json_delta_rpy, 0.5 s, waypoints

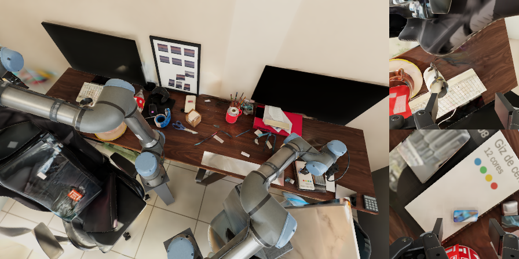R 837 -172 81, 0 0 -100, -94 -34 0, 56. L -374 731 528, -5 35 -93, -42 84 34, 67. Camera 77 -209 1194, 22 45 -86, 90 -45 0

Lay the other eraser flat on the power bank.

{"right": {"position": {"x": -1.3, "y": -2.4, "z": -32.7}, "rotation": {"roll": 0.0, "pitch": 0.0, "yaw": 1.1}, "grip": 0.59}, "left": {"position": {"x": 0.4, "y": 0.0, "z": 0.0}}}
